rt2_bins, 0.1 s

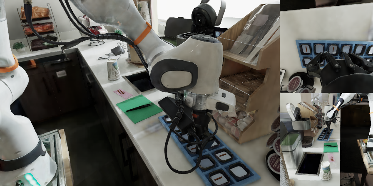R 502 -235 22, -1 0 -100, 14 99 0, 41. Camera 193 -551 468, 34 80 -49, 89 -44 -9

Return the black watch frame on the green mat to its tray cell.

0 128 128 128 128 128 128 97
